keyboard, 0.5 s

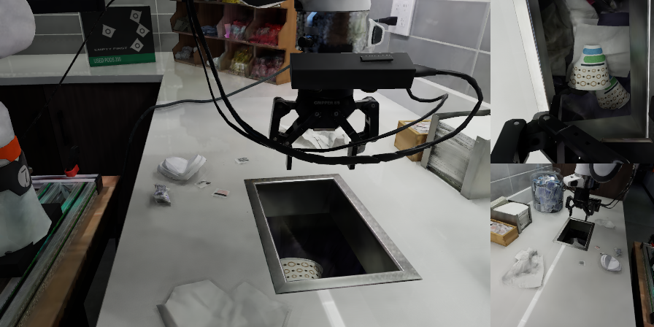R 110 242 485, 1 100 -1, -100 1 1, 88. Camera 330, 0 44 90, 100 0 0

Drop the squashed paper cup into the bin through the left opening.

> r6
